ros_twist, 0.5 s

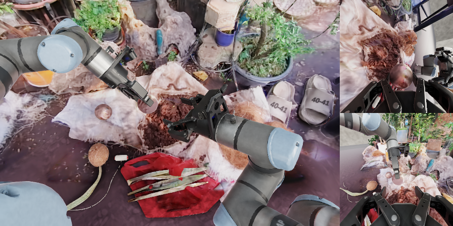R 428 -26 270, 57 68 -47, 77 -64 0, 88. L 493 60 206, -35 -64 -68, -49 -49 72, 66. Camera 169 4 761, 45 -4 -89, -5 -100 2

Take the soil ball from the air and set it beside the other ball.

right_twist: {linear: {x: 0.000, y: 0.000, z: 0.000}, angular: {x: 0.00, y: 0.00, z: 0.00}}
right_gripper: {position: 0.088}
left_twist: {linear: {x: -0.008, y: 0.121, z: -0.093}, angular: {x: 0.44, y: -0.28, z: 0.33}}
left_gripper: {position: 0.026}
